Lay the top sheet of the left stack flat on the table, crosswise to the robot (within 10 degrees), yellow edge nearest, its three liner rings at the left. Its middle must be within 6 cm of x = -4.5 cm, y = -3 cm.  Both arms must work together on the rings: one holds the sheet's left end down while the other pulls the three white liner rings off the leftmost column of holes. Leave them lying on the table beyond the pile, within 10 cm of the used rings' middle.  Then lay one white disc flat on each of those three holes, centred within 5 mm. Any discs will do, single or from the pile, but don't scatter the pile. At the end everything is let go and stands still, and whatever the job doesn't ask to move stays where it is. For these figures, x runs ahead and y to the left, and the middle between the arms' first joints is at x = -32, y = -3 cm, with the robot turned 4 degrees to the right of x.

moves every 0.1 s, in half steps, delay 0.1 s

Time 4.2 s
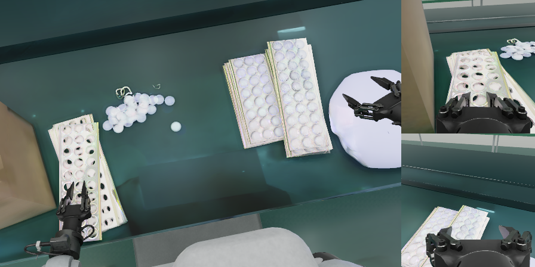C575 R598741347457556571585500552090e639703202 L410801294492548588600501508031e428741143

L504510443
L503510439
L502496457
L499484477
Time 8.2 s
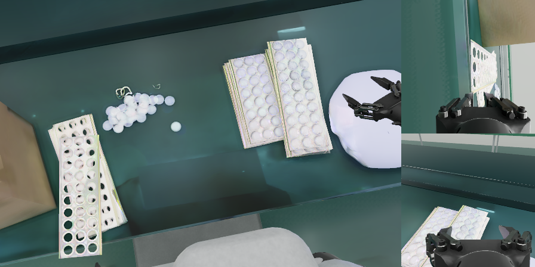C575 R598741347457556571585500552090e639703202 L429795236479530593499405531022e440694123

hold
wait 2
L500508508
L501518515
L503524521
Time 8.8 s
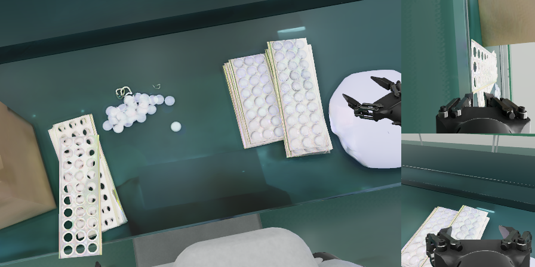C575 R598741347457556571585500552090e639703202 L429796237479530593499405531021e439696124

L504526526
L502516527
L500508525
L500504525
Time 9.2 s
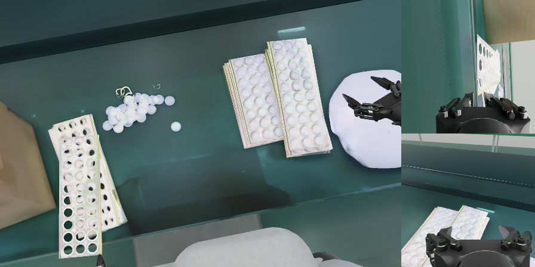C575 R598741347457556571585500552090e639703202 L429801242479531593499405531021e439702124

L500500527
L502488519
L502480511
L501478504500500498478
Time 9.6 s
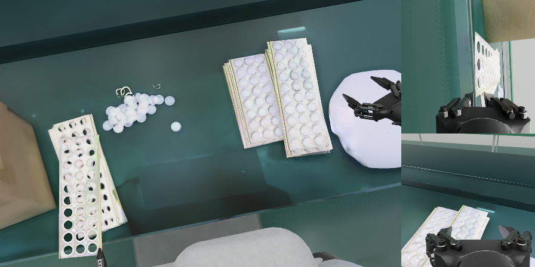C575 R598741347457556571585500552090e639703202 L429800246479530593499405531021e439704125

L500476502500500498478
L501478502500500500488
L502482500
L500484502e490484500
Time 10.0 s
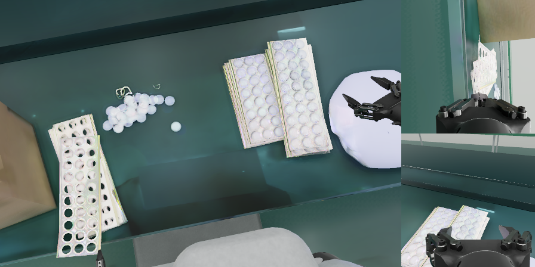C575 R598741347457556571585500552090e639703202 L429796246479530593498405531001e438701124

L500486502e490486500
L502490500
L500496500
hold
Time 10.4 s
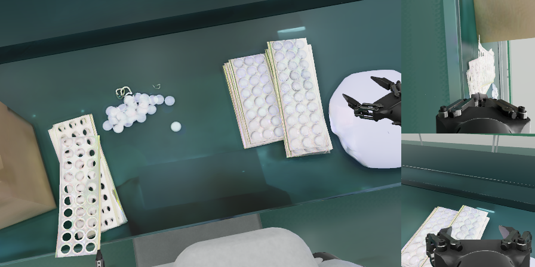C575 R598741347457556571585500552090e639703202 L429794247479530593499405531001e437699124

hold
R485506492500494500460 L502492484500508500499
R473510483500490500460 L504484468500516500499
R455520473498484500460e501466494 L505482454498526500499
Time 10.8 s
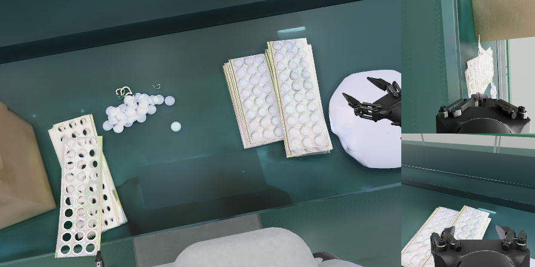C575 R596741346455555570584499554070e639703202 L429792245483530594500405530001e435696125

R446524466498482500471e503458495 L508480449496534501499
R443530462497480497483 L512486466495538503499
R441528463499478498492 L518492486493540502499
R441526463498478500500 L520494503493540502499e452478521
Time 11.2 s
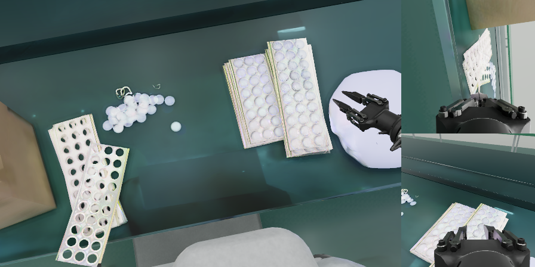C575 R586745340447556564576499565033e639697201 L432789237506532595508405531001e423685128

R439528463496480499500 L520494511493538502499e463488518
R439526464498480500500e505478512 L520494521495538503499
R437524464498478500500e505480514 L524496527495538505499
R440530461496478499500 L528498529493538504499e462510522
